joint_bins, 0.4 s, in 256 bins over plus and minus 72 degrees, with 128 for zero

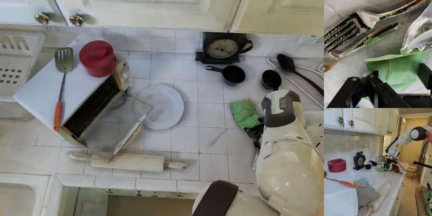R joints -26 32 -17 -106 50 133 -109, 544 -373 15, 35 25 -90, -56 83 0, 62. Camera 261 16 887, 41 -3 -91, -8 -100 -1

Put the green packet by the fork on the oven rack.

129 110 128 120 130 116 125 140
